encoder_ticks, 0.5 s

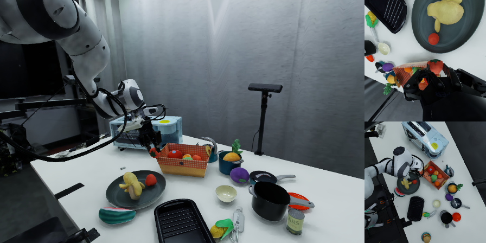R joints 24 29 1 -108 -26 136 30, 602 221 139, 15 -25 -96, -22 93 -28, 47. Camera 110 -418 499, 71 65 -27, 66 -75 -5
2320,2373,2057,821,1753,3593,2388,47

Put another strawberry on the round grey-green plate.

2353,2319,2066,678,1697,3677,2428,6
